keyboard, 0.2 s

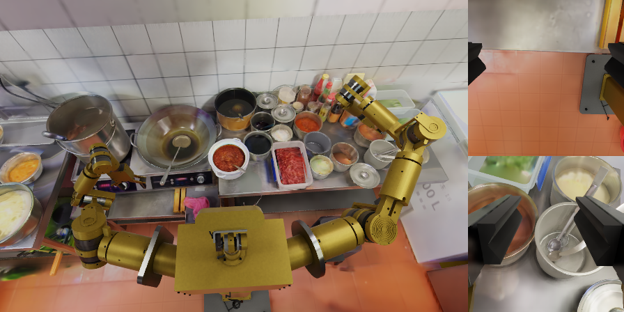R 684 951 726, 75 65 13, 28 -13 -95, 44. L -522 1152 513, 1 100 2, 100 -1 8, 91. Camera 1428, -1 85 52, 100 2 0

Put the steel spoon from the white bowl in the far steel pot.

R> a71 f16 w23 k6 q11 j5
